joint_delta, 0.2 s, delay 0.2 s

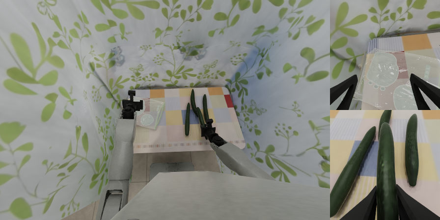R joints 16 -35 28 92 -39 -10 -18, 430 -240 86, 75 11 -65, 11 -99 -4, 31. L joints -6 8 -1 -96 0 40 0, 589 279 228, 77 6 -64, -3 -99 -13, 89. Torso joints -65. Base. Camera 161 58 961, 43 0 -90, -3 -100 -1

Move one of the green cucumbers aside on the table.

R501465478477496510566469 L500500500500500500500499 B500500500
